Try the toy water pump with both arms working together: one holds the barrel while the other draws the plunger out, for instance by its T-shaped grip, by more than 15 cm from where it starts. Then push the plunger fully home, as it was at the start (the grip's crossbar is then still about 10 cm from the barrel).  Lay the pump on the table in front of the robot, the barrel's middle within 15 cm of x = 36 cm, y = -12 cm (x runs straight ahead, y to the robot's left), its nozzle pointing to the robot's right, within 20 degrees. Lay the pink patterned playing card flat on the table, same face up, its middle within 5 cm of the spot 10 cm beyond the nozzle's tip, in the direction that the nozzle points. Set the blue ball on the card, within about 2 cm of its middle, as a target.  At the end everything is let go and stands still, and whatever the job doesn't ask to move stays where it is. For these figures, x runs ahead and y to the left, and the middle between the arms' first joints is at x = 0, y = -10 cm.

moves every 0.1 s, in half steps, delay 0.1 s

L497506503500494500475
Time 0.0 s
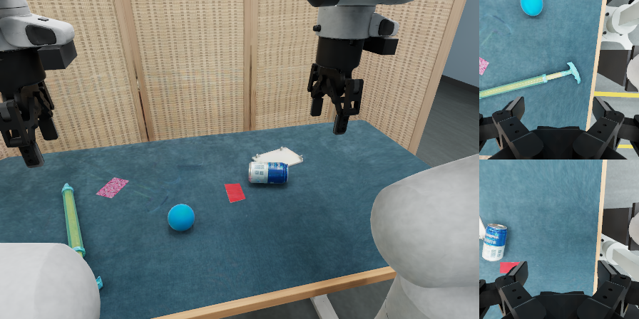C532 R543566383499600496525497403085e575479271 L422564353501600498528498404085e454478240

L494512507500490500475
L488524516500478500475
L483540521500466500489
L475556527498456500500
L472568533496448499500
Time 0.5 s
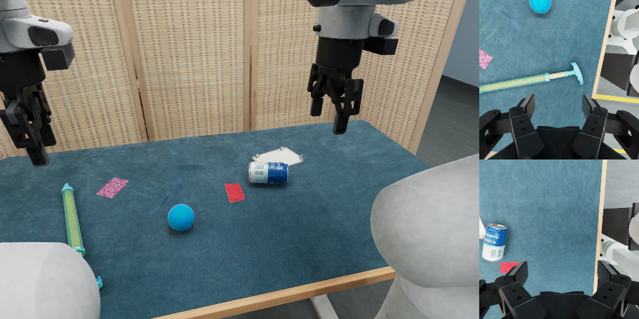C532 R543566383499600496525497403085e575479271 L421565354500600500537500407060e454477242

L474574535497446497500
L473576537497444497500
L473574537497444497500
L473572537498444498500
L475570538498444498500
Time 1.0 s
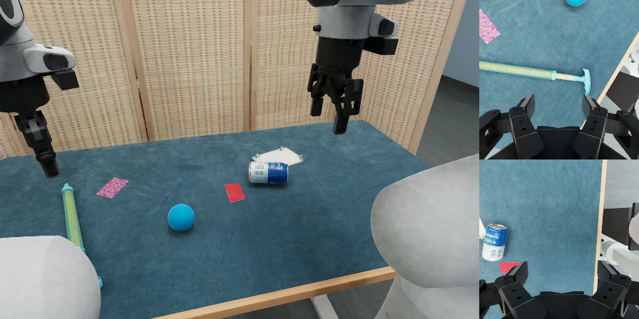C532 R543566383499600496525497403085e575479271 L415576361500600500565500424060e453473254

L475568538498442498500
L475568538498442498500
L473566539498444498500
L472566543498444498500
L472566545497444497500
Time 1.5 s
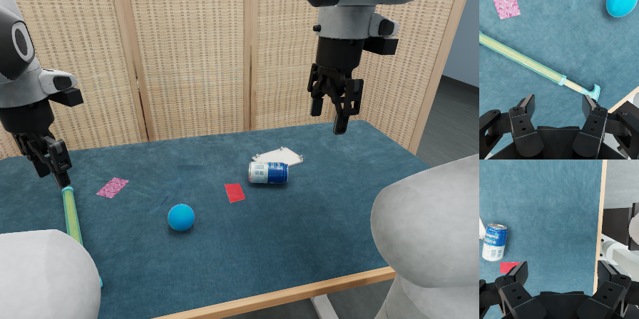C532 R543566383499600496525497403085e575479271 L410587366500600501587501451060e449471267

L472566545497444497500
L472568545497444497500
L472568545498444498500
L470568544498444498500
L470568544498444500500
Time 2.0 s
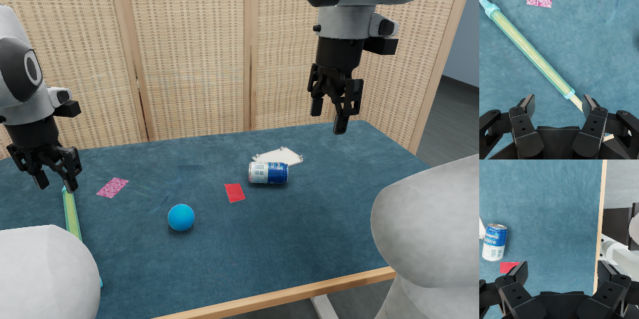C532 R543566383499600496525497403085e575479271 L406598373500600501599500484060e443471281

L468568544498444500500
L468570544496446499500
L466570542496446499500
L467568540496450501500
L469562536498454502500
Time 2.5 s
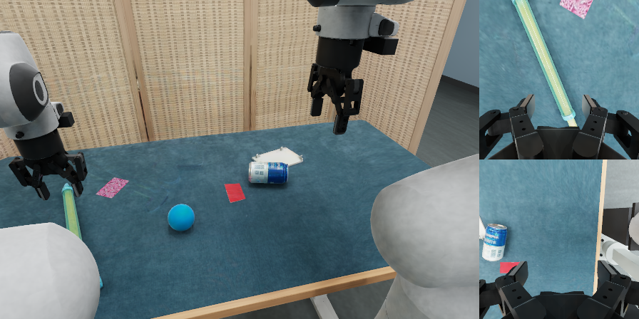C532 R543566383499600496525497403085e575479271 L401608380501600501598499519060e436473293

L472554533498462502500
L477538521498474502500
L478532518498478502500
L479528514498480502500
L481526512497480503500
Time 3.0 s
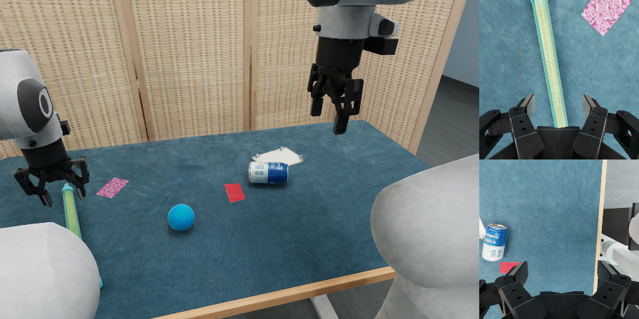C532 R543566383499600496525497403085e575479271 L398615384501600501592498538060e431477302

L483528513497482503500
L485528513498484502500
L487528513498484502500
L486528515498484502500
L489524512500488502500
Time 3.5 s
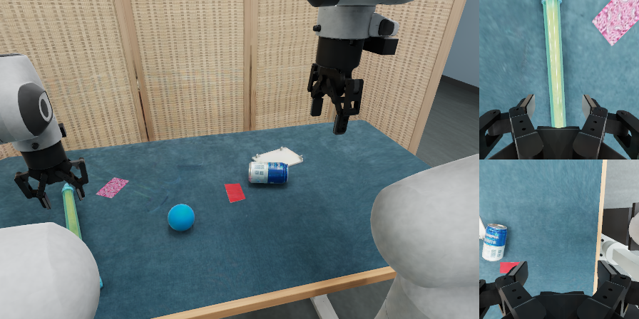C532 R543566383499600496525497403085e575479271 L396618385501600501588499547060e429478304

L492520510500492502500
L494516507498494502500
L495514505
L495512505
L495512503
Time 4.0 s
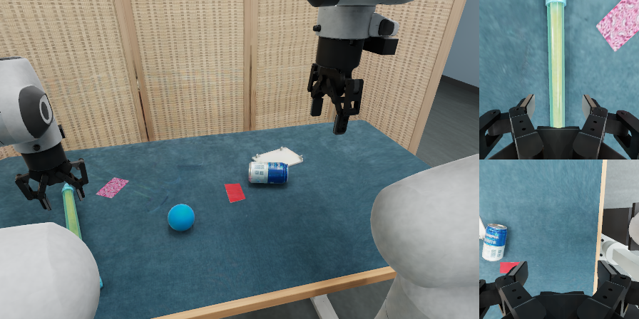C532 R543566383499600496525497403085e575479271 L396619386501600501586499550060e428479306

L497512503
L497510503
L500506502
hold
hold
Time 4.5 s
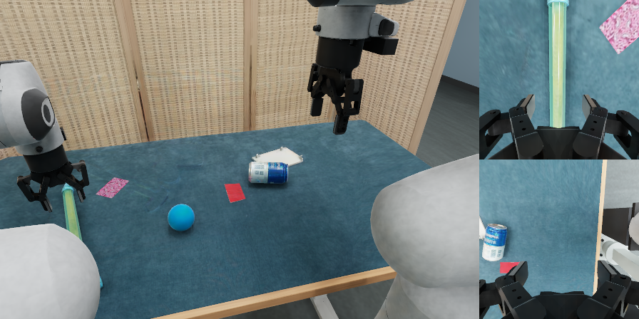C532 R543566383499600496525497403085e575479271 L395621387501600500586500551060e428480308

L500496498
L500496498
L500496498
L500496498
L500496498
L500496498
L500496498
L500496498
L500496498
L500496498
L500496498
L500496498
L500496498
L501498496
L501500496
L501500496
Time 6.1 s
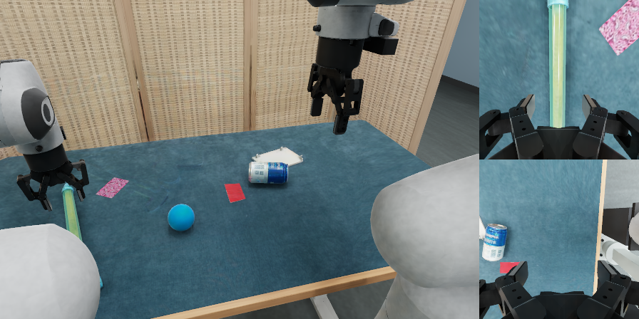C532 R543566383499600496525497403085e575479271 L395621387500600500586500551060e428480308

L501500496
L501500496
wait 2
L501512496502502502490
L501524496502502502490
L500544498502500500490
L500562500
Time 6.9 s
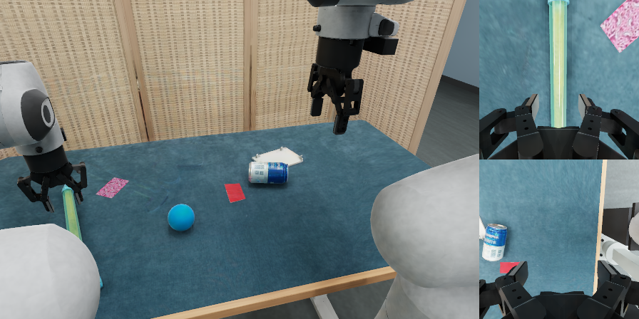C532 R543566383499600496525497403085e575479271 L395621386500600499586500551050e427480308

L499564506
L500564510
L499554512
L499544514
L497536516
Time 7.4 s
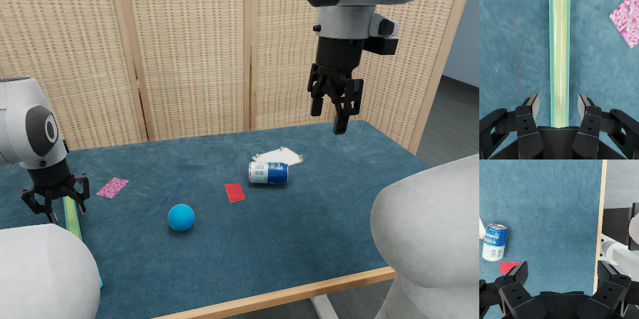C532 R543566383499600496525497403085e575479271 L396629385501600499586500551050e426482311

L496532518
L496528518
L496524518
L496522518
L494520517
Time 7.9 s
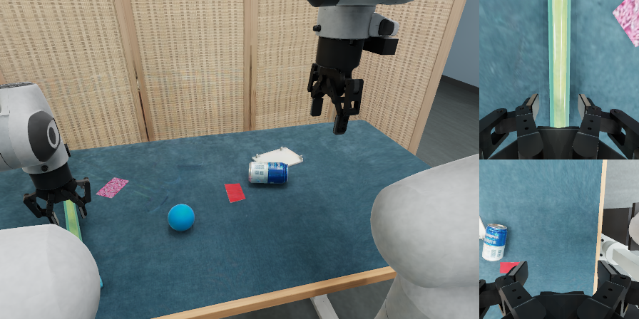C532 R543566383499600496525497403085e575479271 L396631384501600499586500551050e425484313

L494520517
L497518516
L497514514500500500460
L498508510500500500460
L497502505500500500460
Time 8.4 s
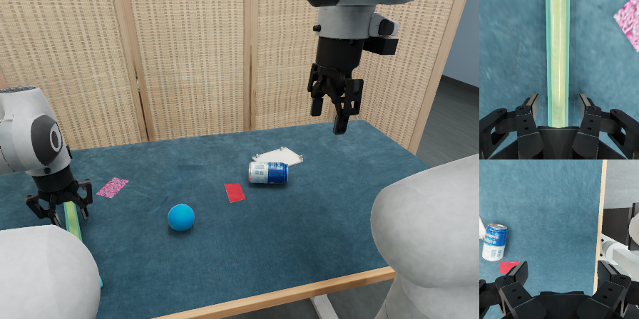C532 R543566383499600496525497403085e575479271 L395633386500600500586500551043e424485315

L498498502500500502464
L498496498500500502476
L501496496500500500476
L503496497500500500476
L503496497
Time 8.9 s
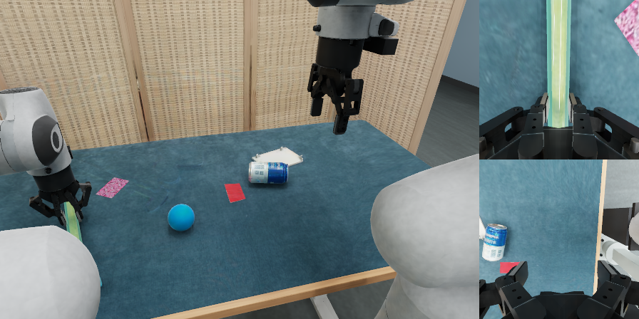C532 R543566383499600496525497403085e575479271 L395634387500600500586500551024e424486316

L503496497
L503496497
L503496497
L503482497
L503470497
L503438497
L503410495
L506390493
L506378491
L510398490
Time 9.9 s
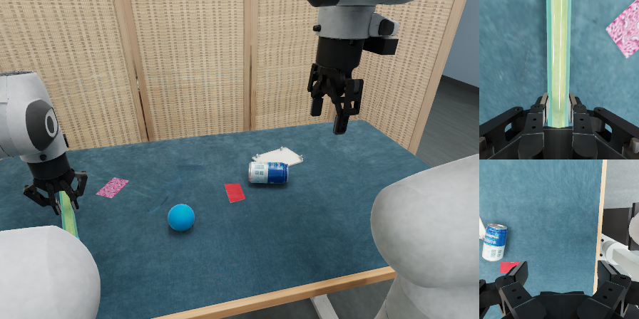C532 R543566383499600496525497403085e575479271 L394624388498600500586501551024e427482311

L513422489
L515456489
L517482487
L517496489499500494490
L517500489499502494490
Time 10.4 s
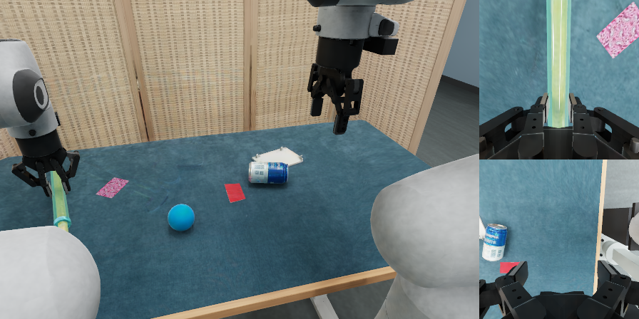C532 R543566383499600496525497403085e575479271 L393612388497600500586502551024e431477303

L514500491499502494490
L514498493
L512496494
L507496495
L503494497
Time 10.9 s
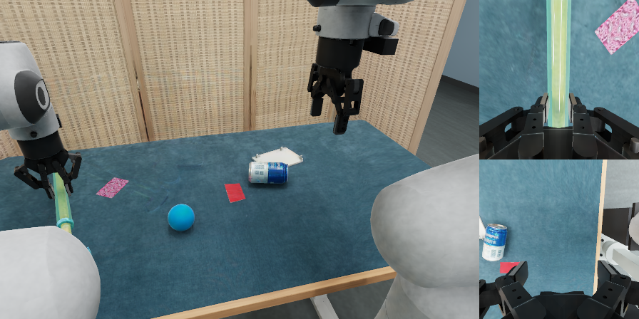C532 R543566383499600496525497403085e575479271 L395613387499600500586501551024e431477303

L499494496
L499496496
L498498498
hold
hold
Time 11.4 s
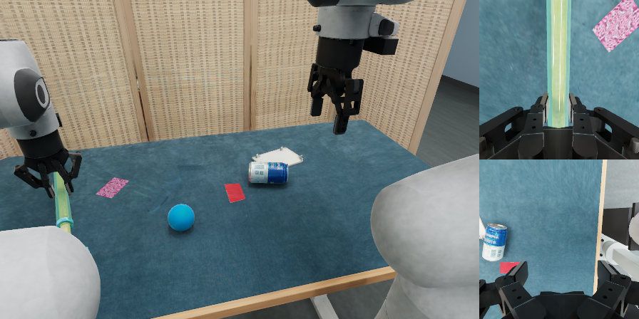C532 R543566383499600496525497403085e575479271 L396612387500600500586500550024e431477302

hold
hold
hold
hold
hold
hold
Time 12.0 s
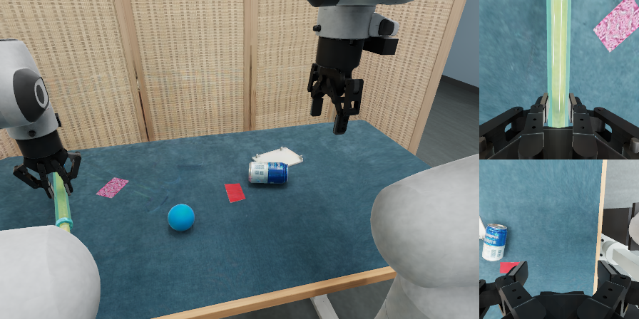C532 R543566383499600496525497403085e575479271 L395612386500600500586500551024e431477302

R488506499500504500475 L505502505500498500490
R476512499500508500475 L510502508500496500490
R449526499500520500475 L525502516500492500490
R425540498500528500490 L536502522500488500490
R431540497500524500500 L534502522500486500490
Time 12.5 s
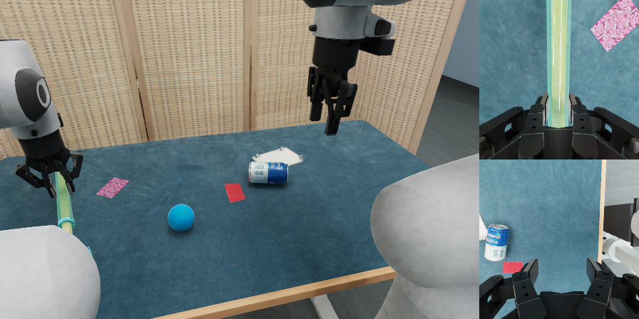C532 R540566384499600498520498402060e575479272 L397612387500600500586500551024e432477302

R425548496498524500500 L541502528500484502490
R421552495498528500500 L546502531500482502490
R417554496498530500500 L549502536500482502490
R411556494498532500500 L554502541500480502490
R407558494498534500500 L558502544500480502490
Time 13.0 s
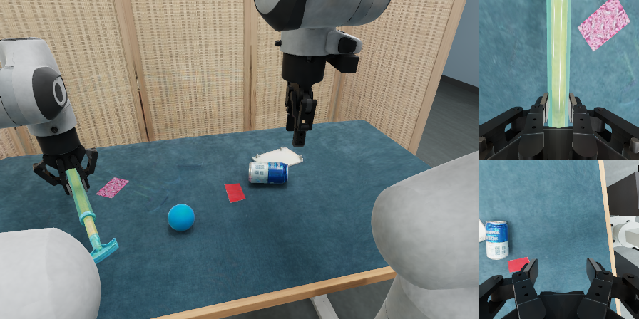C532 R527572383499600499503499400060e571476276 L405612390501600500582499557024e433477303

R409556494498534502500 L557504546500478502490
R409556494496534501500 L557506548498478502490
R407556496496534501500 L557508550498478502490
R406552498496534501500 L555510549498480502490
R402550501496534501500 L556512551498478502490
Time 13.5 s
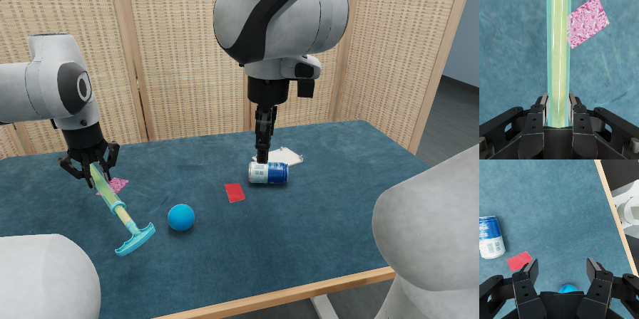C532 R512581382499600501482500402060e566473284 L416610396501600501576499565024e436477304

R400550500496534501500 L557514550498478502490
R400550500496534501500 L557514550497478503490
R400550500496534501500 L555512549497480503490
R402552501496534501500 L551512548497482503490
R411548505496532499500 L543512545497484503490
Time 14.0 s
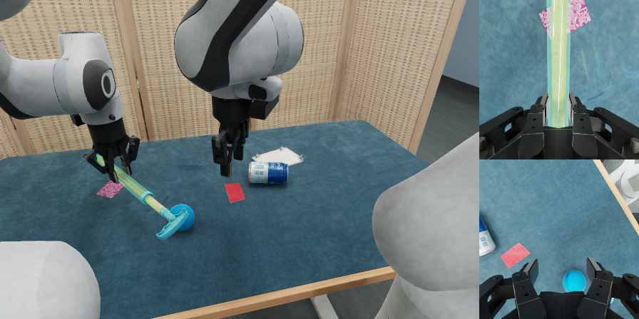C532 R495589381499600501462501408060e559471295 L427610402502600501568498573024e438478307

R435538508496522499500 L529512537497486503490
R446534513496520499500 L522512531497488503490
R456530515498518498500 L516512528497488505490
R460528514498516498500 L516512528497490505490
R463526510498514498500 L516512528497490505490
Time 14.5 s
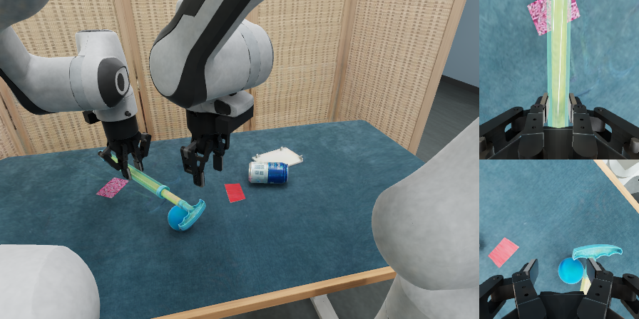C532 R484595381499600500449500414060e554471306 L433610405502600501564498577024e439479310

R466522507498512498500 L513512525499492506490
R472520508498510498500 L509512525499492506490
R475518509498508498500 L507512522499494506490
R477518509500508498500 L507512522499494506490
R477518509500508498500 L509512523499494506490
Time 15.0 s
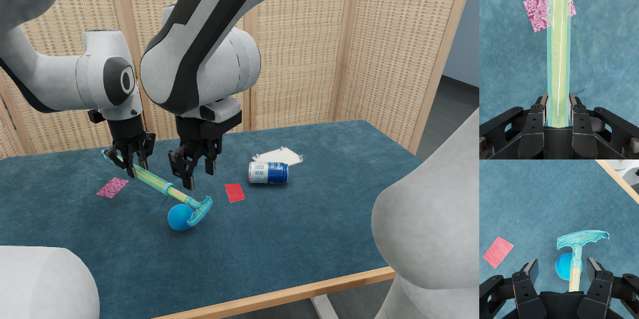C532 R479597381500600500444500417060e552472311 L436610407502600501562498579024e439480311

R476518507500508500500 L509512523499492506490
R480516506 L507512522499494506490
R486512507 L503512521499494506490
R492510508 L502512519499496506490
R494508509 L500512518499496506490
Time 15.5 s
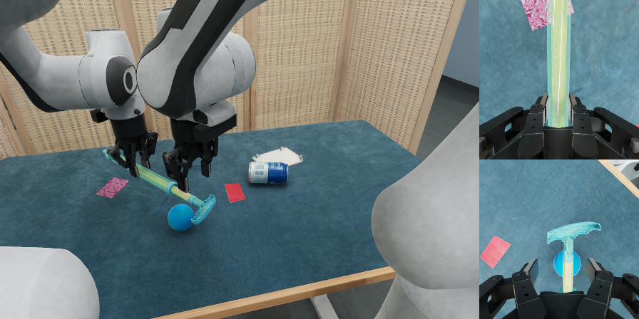C532 R477598381499600500441500419060e551472313 L437610407502600501561498579024e440480311

R494508507 L500512518497496505490
R494510507 L500512516497496503490
R495508505 L499510512
R495508503 L496506507
R495504503 L494502501
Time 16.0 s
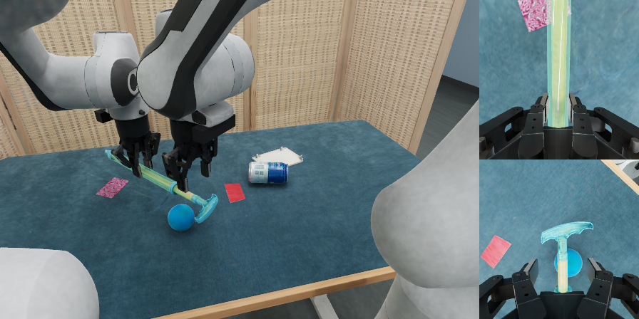C532 R477599381500600500440500420060e551472315 L438612410501600500560500580024e439481314

L495496497
L497494495
L499494496
L501494496
R502498498 L501494496
R504498499 L501494496
R504498499 L501494496
R504498499 L501494496
R504498499 L501494496
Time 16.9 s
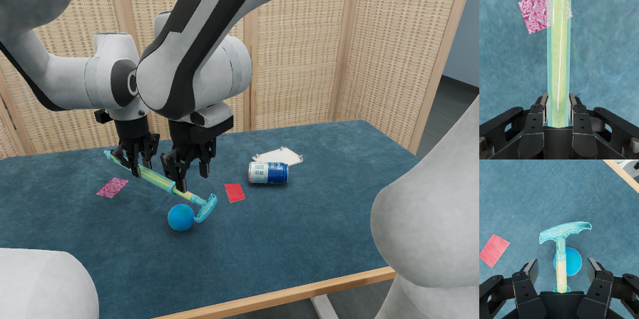C532 R476600382500600500440499420060e550472316 L437613410500600499559500581024e439482314

R504498499 L501496494
R504498499 L501500494
R504498499 L501502494
R504498499 L501504494
R504498499 L501502496
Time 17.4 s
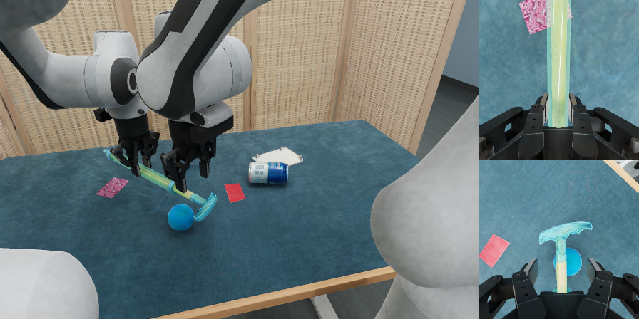C532 R476600382500600500440499420060e550472316 L437612410500600499559500581024e440481314

R504498499
R504498499
R504498499
R504498499
R504498499
R504500499
R505500497
R503500497
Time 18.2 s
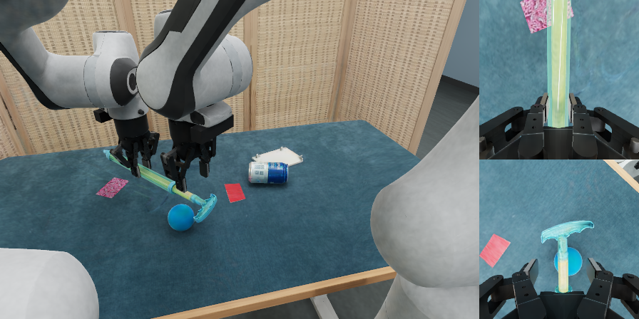C532 R476599382500600500440500420060e550472316 L437612410500600499559501581024e440481314

hold
hold
hold
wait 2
R496512499498500500482
R496524499498500500482
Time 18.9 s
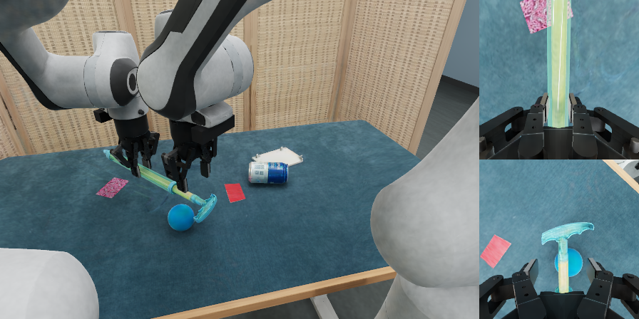C532 R476599382500600500440500420060e550472316 L437612410500600500559500581024e440481314

R494538499498500500482
R490548500
R485554501
R481548502
R481546502
